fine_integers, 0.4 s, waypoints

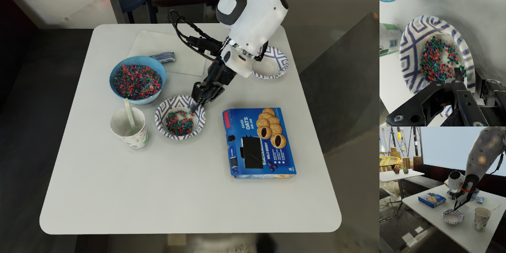R 686 -187 26, 31 -57 -76, -37 66 -65, 21. Camera 1027 -247 580, -45 5 -89, 13 99 0
68602,-18660,2601,-6978,27125,-10088,2114

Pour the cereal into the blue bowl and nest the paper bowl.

68714,-18539,2555,-7017,27020,-10101,740
